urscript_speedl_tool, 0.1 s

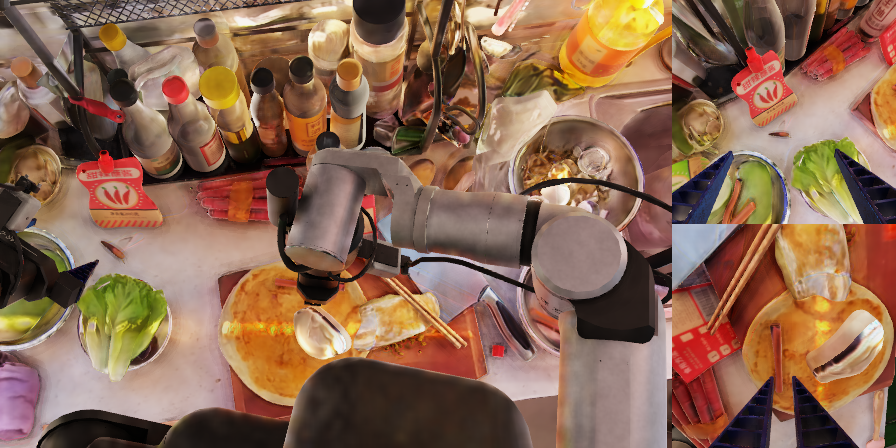R -29 994 139, -1 99 -14, -10 -14 -99, 21. L -365 897 175, 31 83 47, 84 -1 -54, 103. Camera 1096, 0 98 22, 100 0 0

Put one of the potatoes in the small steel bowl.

speedl(in_tool([0.000, -0.004, -0.021, 0.02, -0.01, 0.00]), a=5) # right
rq_move(202) # right
speedl(in_tool([0.000, 0.000, 0.000, 0.00, 0.00, 0.00]), a=5) # left
rq_move(0) # left
